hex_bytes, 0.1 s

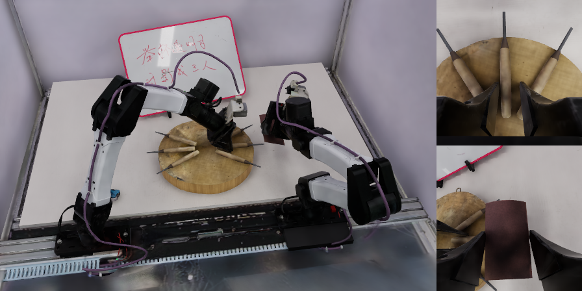R 171 906 1037, -22 38 90, 95 31 10, 66. L 38 973 1025, 76 65 3, 7 -4 -100, 28. Camera 1041, 0 69 72, 100 0 0

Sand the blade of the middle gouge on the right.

80080080080080080073F7FF804805800800800AA4
